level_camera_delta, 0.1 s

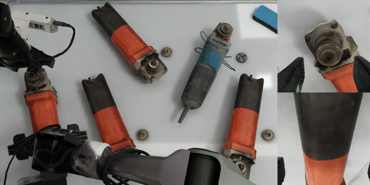R -220 790 194, -28 90 33, -95 -21 -25, 87. L -272 741 354, 0 100 2, 98 0 -21, 49. Camera 886, -1 93 37, 100 1 0

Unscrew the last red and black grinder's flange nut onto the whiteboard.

R499503500499501500499 L500500500500500500501
